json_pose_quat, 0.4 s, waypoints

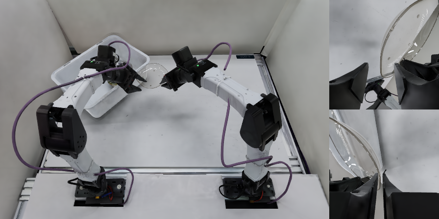R 402 40 200, 50 42 -76, -58 -48 -65, 3. L 400 140 198, 42 -52 -74, 50 -55 67, 43. Camera -124 22 856, 51 2 -86, 0 -100 -2
{"right": {"position": [0.402, 0.040, 0.200], "rotation": [0.314, -0.849, 0.398, -0.146], "gripper": 0.003}, "left": {"position": [0.400, 0.140, 0.198], "rotation": [0.341, 0.874, 0.328, 0.114], "gripper": 0.043}}

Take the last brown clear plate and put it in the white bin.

{"right": {"position": [0.402, 0.039, 0.199], "rotation": [0.311, -0.848, 0.403, -0.150], "gripper": 0.000}, "left": {"position": [0.400, 0.138, 0.196], "rotation": [0.336, 0.873, 0.335, 0.111], "gripper": 0.044}}
